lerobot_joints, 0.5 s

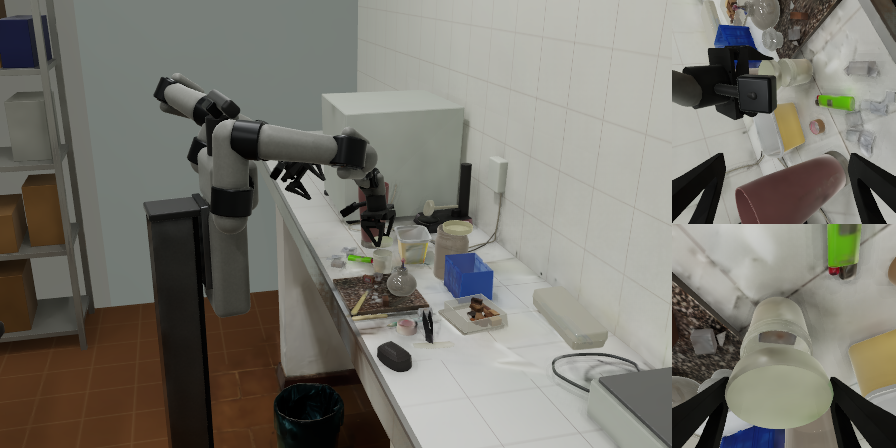R joints -84 21 -85 -95 -7 26 -71, 440 13 101, 11 -12 -99, 73 68 0, 61. L joints -69 109 -79 -132 -25 -36 -5, 303 187 223, 45 -67 -59, -40 44 -80, 78. Camera -368 -1632 814, 35 87 -34, 93 -38 0
{"right_j1.pos": -83.9, "right_j2.pos": 20.9, "right_j3.pos": -85.4, "right_j4.pos": -95.5, "right_j5.pos": -7.3, "right_j6.pos": 25.5, "right_j7.pos": -71.1, "right_grip.pos": 68, "left_j1.pos": -68.9, "left_j2.pos": 109.1, "left_j3.pos": -79.4, "left_j4.pos": -132.2, "left_j5.pos": -24.5, "left_j6.pos": -36.4, "left_j7.pos": -5.5, "left_grip.pos": 86}

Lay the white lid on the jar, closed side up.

{"right_j1.pos": -81.9, "right_j2.pos": 20.3, "right_j3.pos": -86.5, "right_j4.pos": -94.3, "right_j5.pos": -8.2, "right_j6.pos": 25.8, "right_j7.pos": -69.6, "right_grip.pos": 61, "left_j1.pos": -68.9, "left_j2.pos": 109.1, "left_j3.pos": -79.4, "left_j4.pos": -132.2, "left_j5.pos": -24.5, "left_j6.pos": -36.4, "left_j7.pos": -5.5, "left_grip.pos": 88}
